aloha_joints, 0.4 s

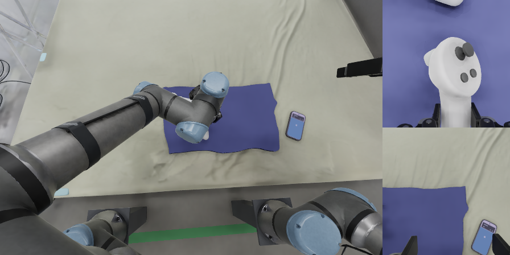R joints -71 -53 -111 -77 82 15, 374 -382 452, 51 3 -86, 4 -100 -1, 87. L joints -121 -107 -110 -52 90 -46, 394 -61 80, 0 0 -100, 24 -97 0, 37. Camera 137 28 756, 35 -5 -94, -5 -100 4
[-2.114, -1.875, -1.921, -0.914, 1.572, -0.795, 0.42, -1.237, -0.918, -1.934, -1.340, 1.432, 0.254, 1.00]

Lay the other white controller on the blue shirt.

[-2.129, -1.959, -1.946, -0.812, 1.569, -0.810, 0.69, -1.237, -0.918, -1.934, -1.340, 1.432, 0.254, 1.00]
